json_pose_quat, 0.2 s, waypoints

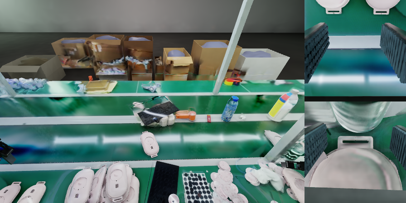R 463 -745 39, 52 -10 -85, -19 -98 -1, 62. L 389 608 209, -1 0 -100, -3 100 0, 51. Base. Camera 108 0 736, 79 0 -61, 0 -100 1
{"right": {"position": [0.463, -0.745, 0.039], "rotation": [0.024, 0.957, -0.095, 0.271], "gripper": 0.062}, "left": {"position": [0.389, 0.608, 0.209], "rotation": [0.005, 0.013, -1.000, -0.002], "gripper": 0.051}, "base": [0.000, 0.000, 0.000]}

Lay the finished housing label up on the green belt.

{"right": {"position": [0.464, -0.745, 0.038], "rotation": [0.024, 0.958, -0.095, 0.271]}, "left": {"rotation": [0.004, 0.013, -1.000, -0.002], "gripper": 0.053}}
